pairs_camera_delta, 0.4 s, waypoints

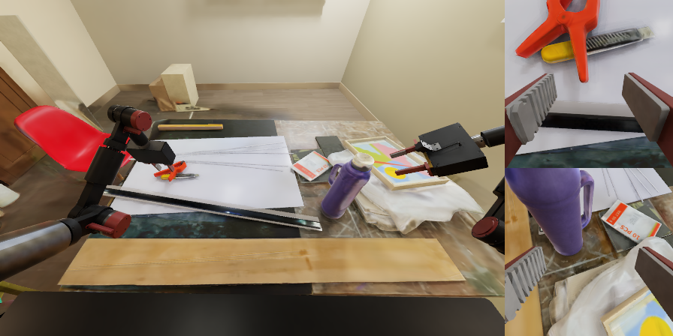R 472 -16 557, -66 32 68, 28 -73 62, 70. L -372 1 736, 2 52 85, 99 8 -7, 52. Base. Head 0 47. Camera 659, 0 -68 -73

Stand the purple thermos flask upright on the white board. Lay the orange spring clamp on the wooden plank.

R: position x=-56 y=+1 z=-77 rotation rx=+3.8 ry=-13.1 rz=+16.3 | L: position x=+0 y=+0 z=+3 rotation rx=+0.1 ry=-0.4 rz=-0.4 grip=-1 | base forward=+0 left=+0 turn_left=+0.0 | head pan=+0.0 tilt=-0.1
